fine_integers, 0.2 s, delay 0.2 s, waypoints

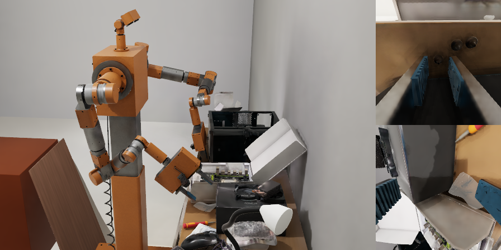R 381 -399 103, 77 -1 -64, -64 1 -77, 88. L 365 68 20, 22 1 -98, 1 100 1, 23. Camera 473 -1775 862, -10 93 -34, 99 10 0
38093,-39901,10334,-16898,17085,-7999,8800,36456,6794,1965,118,29218,169,2334

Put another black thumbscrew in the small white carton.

38098,-39880,10326,-16899,17084,-7990,8800,36575,6680,1279,13,29327,177,0
